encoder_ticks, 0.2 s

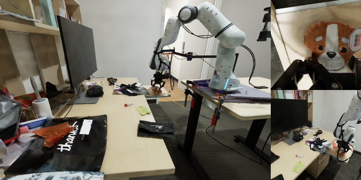R joints -28 46 -9 -124 60 171 10, 365 -358 -43, 10 -2 -99, 97 -22 10, 61. Camera 740 813 397, -12 -93 -35, -99 13 0
1727,2570,1948,636,2735,3990,2164,61

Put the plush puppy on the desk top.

1751,2527,1920,603,2717,3972,2183,20
